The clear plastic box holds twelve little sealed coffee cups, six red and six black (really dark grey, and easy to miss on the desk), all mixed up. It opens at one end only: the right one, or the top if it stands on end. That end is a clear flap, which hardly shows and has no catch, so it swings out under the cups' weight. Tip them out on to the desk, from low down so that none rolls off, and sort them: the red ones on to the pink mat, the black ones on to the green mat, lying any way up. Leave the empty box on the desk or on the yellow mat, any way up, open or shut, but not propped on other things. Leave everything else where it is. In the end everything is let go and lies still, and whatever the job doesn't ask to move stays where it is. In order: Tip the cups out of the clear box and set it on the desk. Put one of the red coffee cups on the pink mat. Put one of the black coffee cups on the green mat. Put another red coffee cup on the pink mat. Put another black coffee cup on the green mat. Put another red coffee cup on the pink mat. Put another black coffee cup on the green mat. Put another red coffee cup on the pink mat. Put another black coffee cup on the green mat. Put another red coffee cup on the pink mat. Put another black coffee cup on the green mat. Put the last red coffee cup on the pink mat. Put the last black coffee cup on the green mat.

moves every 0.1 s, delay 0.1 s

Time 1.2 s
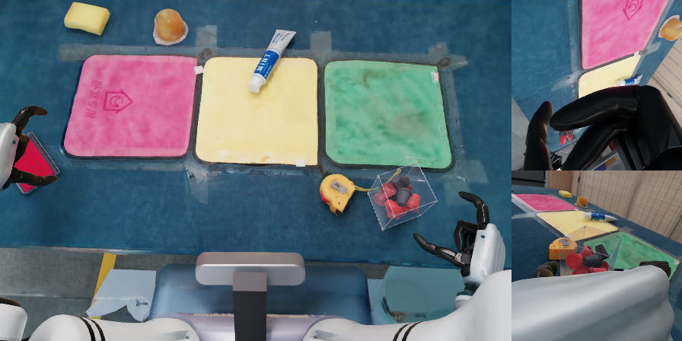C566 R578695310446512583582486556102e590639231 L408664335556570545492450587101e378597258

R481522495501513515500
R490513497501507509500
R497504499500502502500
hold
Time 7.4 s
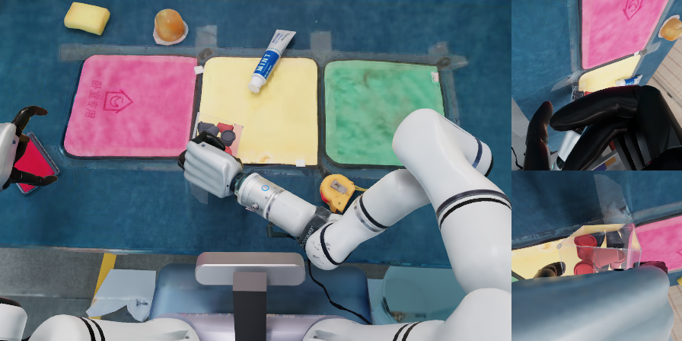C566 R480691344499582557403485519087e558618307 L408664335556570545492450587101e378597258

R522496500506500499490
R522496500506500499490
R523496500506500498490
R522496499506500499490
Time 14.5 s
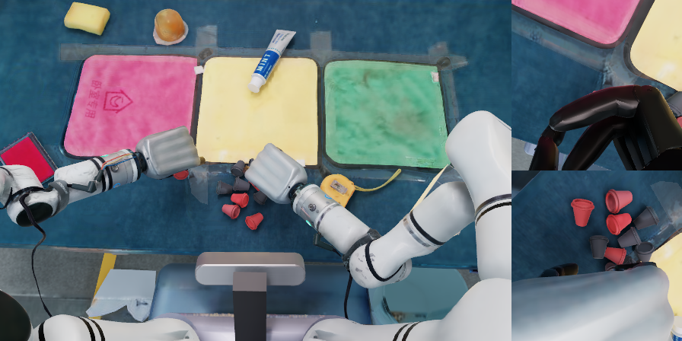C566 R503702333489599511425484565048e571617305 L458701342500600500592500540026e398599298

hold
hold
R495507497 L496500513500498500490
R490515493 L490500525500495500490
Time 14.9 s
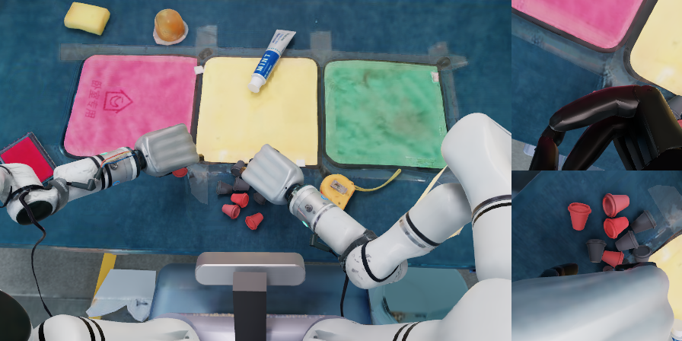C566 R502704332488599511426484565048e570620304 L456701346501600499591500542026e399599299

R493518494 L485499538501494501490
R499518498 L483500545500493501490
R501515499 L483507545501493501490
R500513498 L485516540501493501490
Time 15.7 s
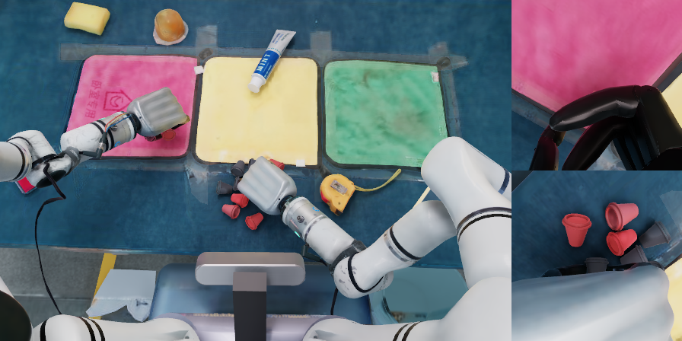C566 R500712332488599510426484565024e567625301 L448712367499600500583501556026e408610303

R501494499500500500494 L500502501500500499522
R501488499500500500494 L500500500500500499522
R503483503500500500504 L500486499500500500511
R504481505 L500473499500500500505
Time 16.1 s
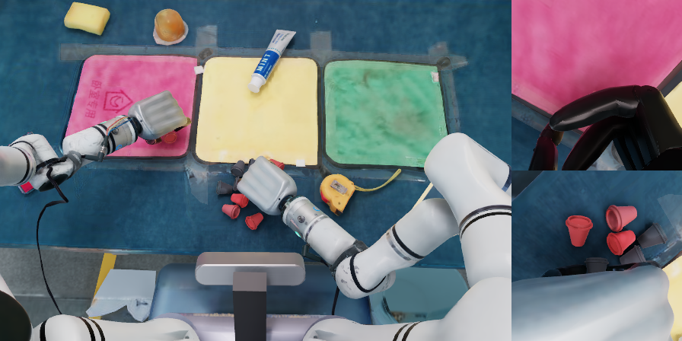C566 R501708331488599509425485565024e569622303 L448709367500600500583500555036e406608302

R511481509 L513471490500501500500
R516481512 L527477475
R522486516 L539489461498501498517
R526490517 L539497458498500498517
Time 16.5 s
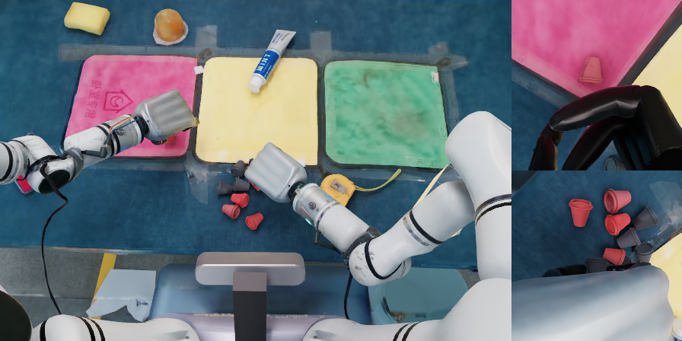C566 R506701336488599510426484565024e573615305 L457702358498600502585500552044e403603301

R528495516 L542501455497500498509
R526498515 L544500455497500497500
R523500514 L544500457498500498500
R521500513 L544502456498501498500
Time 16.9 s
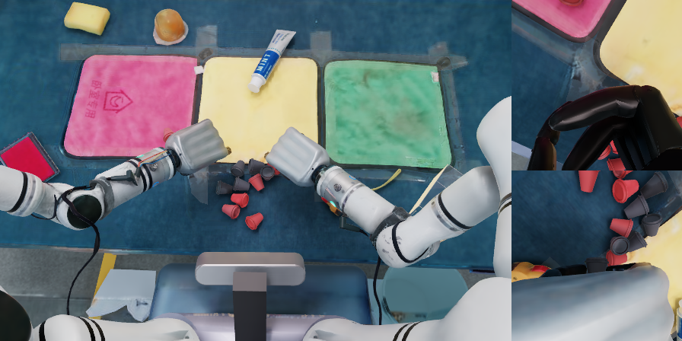C566 R517700342488599510426484565024e579609305 L477702338499600502587500550050e405609301

R512500507 L543503458498501498500
R505501502 L539504461
L532503468499501499500
L526503473
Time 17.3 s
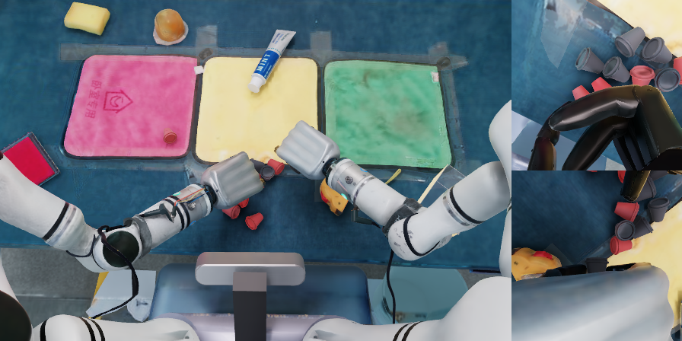C566 R519700344488599510426485565024e581607304 L490703324499600500588500548050e412616302

L513501487
L505500494
L500500501
hold
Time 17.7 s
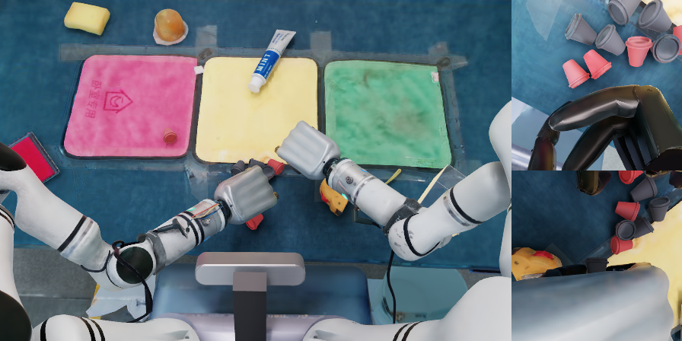C566 R519700344488599510426485565024e581607304 L493704321500600500587500548050e416621302

hold
R513500508 L506508495
R526501517 L511515490
R543501528 L509519490
R549501532 L502519497
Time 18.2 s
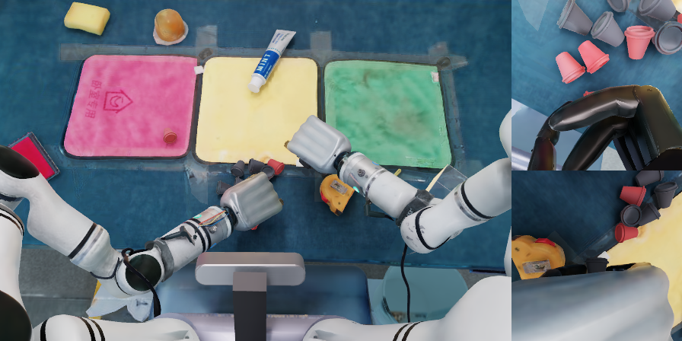C566 R531701351486599509426484566024e584605303 L496709319500600500587500549050e419625300

R552505533 L499516499
R550510531 L500513498
R533521520 L501509499499501500466
R515530509 L501506499499500500466
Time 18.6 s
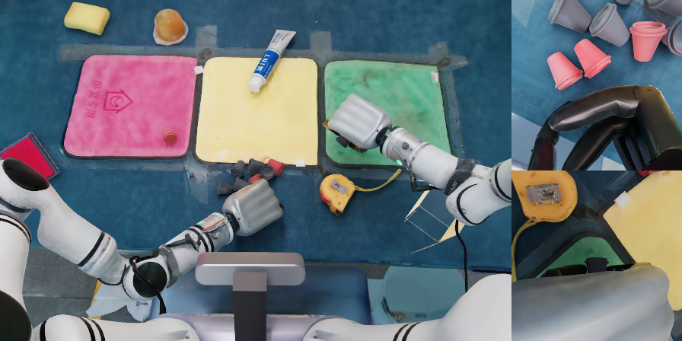C566 R548705362488599510426485566024e587607301 L496714318500600500588500548036e420628299

R501522500 L501502499500500500487
R500510499 L500500499500500500491
R500502501501500500522 L499493499500500500491
R500499500501500500522 L499485499499500500491
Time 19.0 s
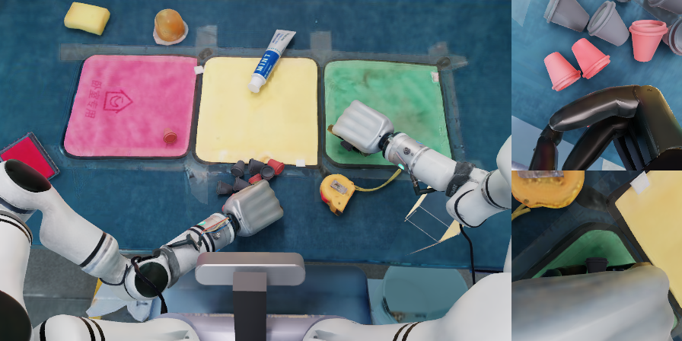C566 R548711361489599510425485565030e586612300 L496712318500600500588500548033e419626300

R499485500501501500510 L496480504
R499472501 L493479508
R480473497500510501500 L485480515501499500490
R461482489500517501500 L478480521501498500490
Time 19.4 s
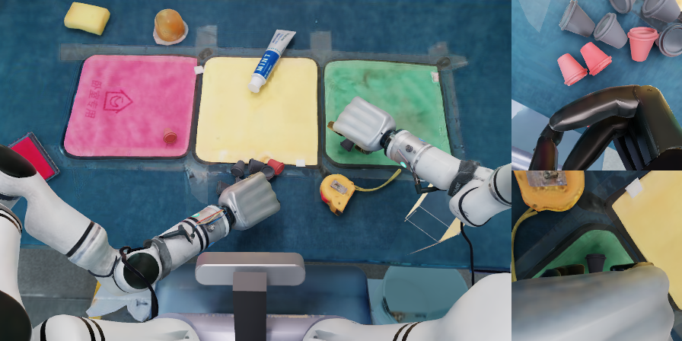C566 R546704361492599513429485568034e586609301 L493705321500600499587500549033e415620302

R444492479498520504510 L472487525
R443497480499522504510 L471494527500499500490
R442501478498522504506 L469499527
R446500480498520503500 L470499526501499501490
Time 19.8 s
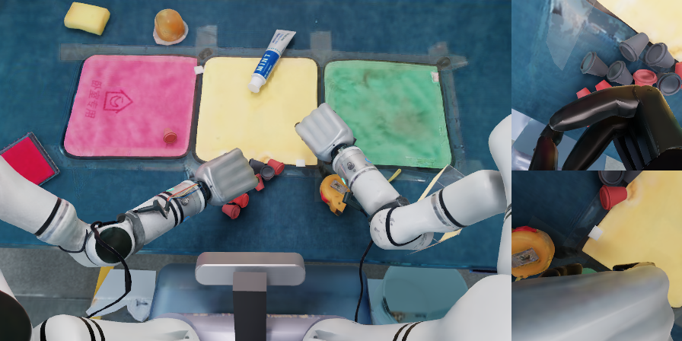C566 R524702353494599515451484586040e577616302 L482702332501600499586500551033e408611302

R457500484499516502500 L474500521
R466501487500513502500 L478500518500499501490
R483500493500508501500 L488500510
R494499497 L496500504
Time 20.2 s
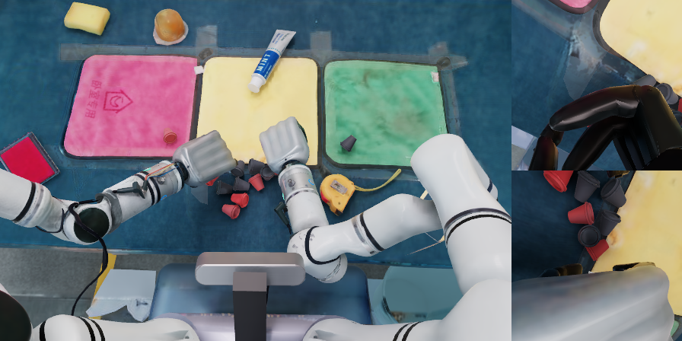C566 R509703347494599515468484593040e561628301 L473702339500600500585500552033e404606301

R502499502
hold
hold
hold
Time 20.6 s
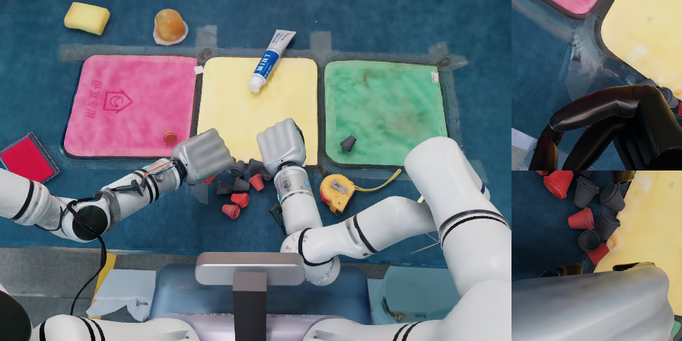C566 R510702348495599515468484594040e560627302 L473702339500600500585500552033e403605301

hold
R490499496498491498514 L488500510
R480498491496483497514 L476500521
R476499489496479497508 L461500536502499501490
R476499489496479497500 L457500540
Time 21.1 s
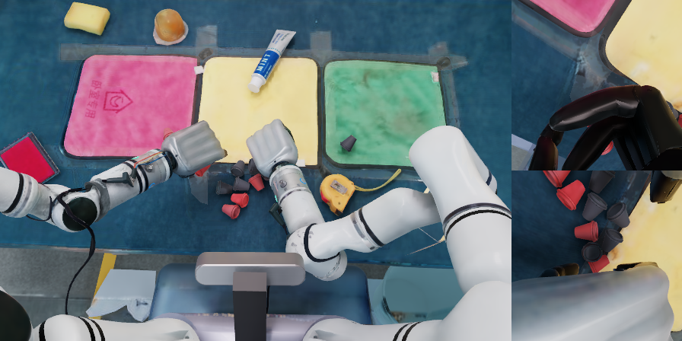C566 R503702345495599510450489586050e561623304 L465702347502600498585499553033e401603300

R476501489496478496500 L452500544502499503490
R476503489496478496500 L452500544502500503490
R478507489496479496500 L455505542502501502490
R479509490496479497500 L459510540503502502490
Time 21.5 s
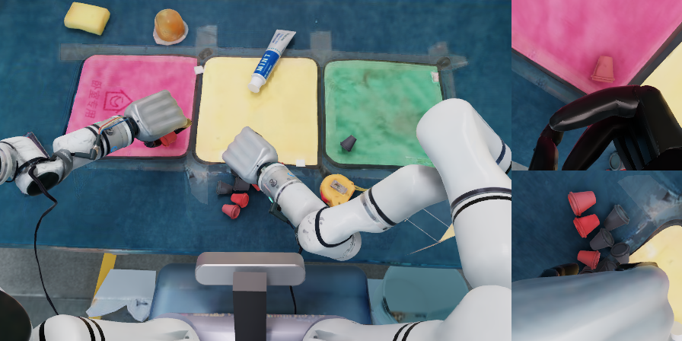C566 R493703340499600502426497567051e561615308 L445703365502600498582499557033e402604300

R488506494497488498500 L478523523502502502490
R498502499499496499500 L493531510502502502490
L503525499
L501512498
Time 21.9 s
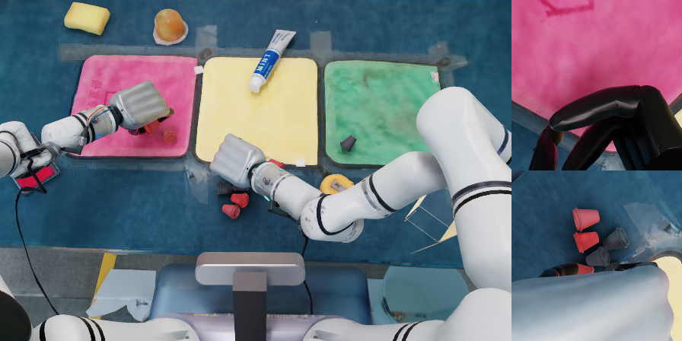C566 R490705339500600500419500559051e561612309 L438712372500600500583500556033e408613301

L502502499500501500522
L501500499500500500522
L501487500500500500511
L501476501500500500505
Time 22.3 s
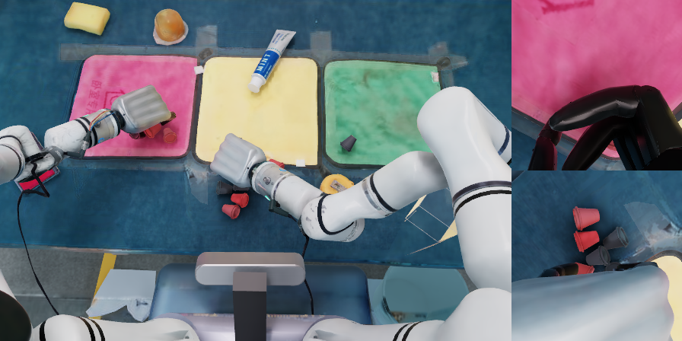C566 R490705339500600500419500559051e561612309 L439710371500600500583500555043e407611301

L500468503
L500467502
L500479502
L500492502
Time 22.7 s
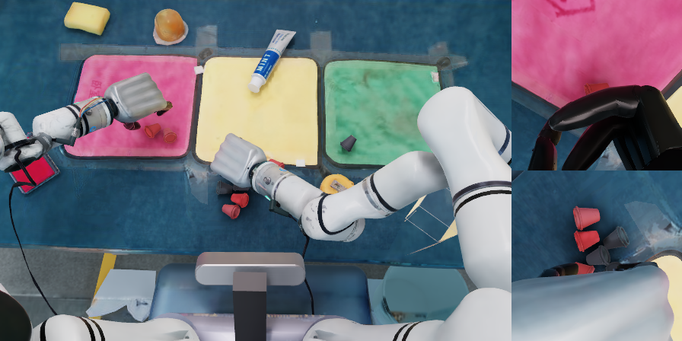C566 R490705339500600500419500559051e561612309 L439700372500600501583500556044e404603302

hold
hold
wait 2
R500510500
R499521500
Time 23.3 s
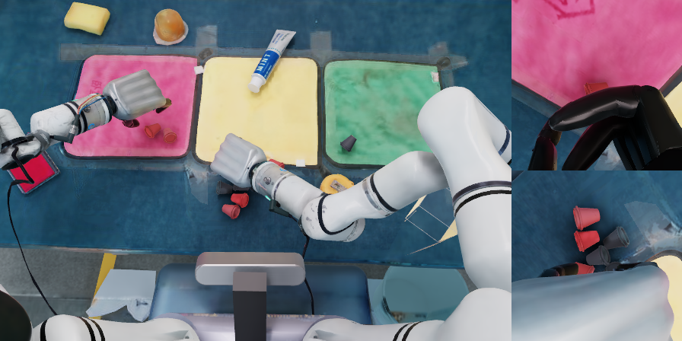C566 R490706340500600500419500559051e561613309 L439700372500600500583500556044e404601303

R499524497
R499520497
R499512498500500500465
R499506498500500500465
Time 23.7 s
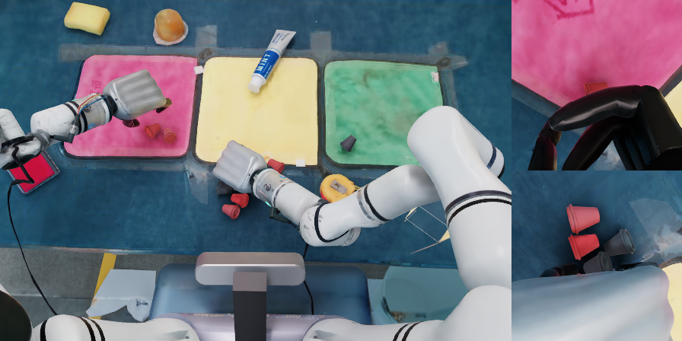C566 R490714339500600500419500559036e560618307 L439700372500600500583500556044e404601303

R499502498500500500487
R500500499500500500488
R500488499500500500488 L511500491500503500511
R500477499 L522500482500507500511
